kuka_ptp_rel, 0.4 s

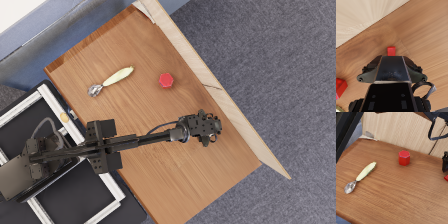R joints -23 44 -13 0 59 4, 385 -165 23, -2 1 -100, -44 -90 0, 44. Camera 294 -129 1064, 4 5 -100, 84 -55 0

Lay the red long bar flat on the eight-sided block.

PTP_REL {A1 0.02, A2 1.71, A3 -0.33, A4 -0.03, A5 -1.38, A6 0.06}
GRIP(43.6)
